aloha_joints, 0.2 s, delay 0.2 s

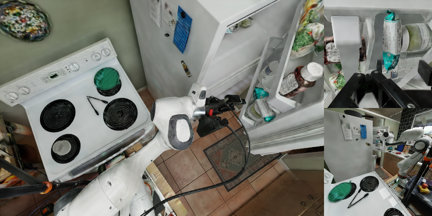R joints -11 -36 20 -130 -62 150 -11, 57 -553 497, -44 -87 -24, 10 22 -97, 60. Camera 50 -181 1073, 28 -20 -94, -59 -81 0
[-0.193, -0.633, 0.341, -2.267, -1.086, 2.610, -0.194, 0.68]

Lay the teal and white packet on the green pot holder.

[-0.288, -0.571, 0.412, -2.235, -1.257, 2.655, -0.008, 0.69]
